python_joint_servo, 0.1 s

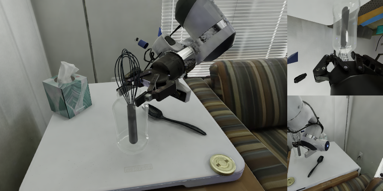R joints -35 62 42 -95 50 119 -135, 633 233 201, -4 98 -19, -100 -4 0, 61. Camera 316 465 432, 65 -57 -51, -67 -74 -1
arm.servo_j([-0.610, 1.074, 0.735, -1.663, 0.864, 2.083, -2.361])
arm.gripper.move(0.061)

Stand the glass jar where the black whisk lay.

arm.servo_j([-0.621, 1.062, 0.744, -1.673, 0.869, 2.074, -2.356])
arm.gripper.move(0.021)
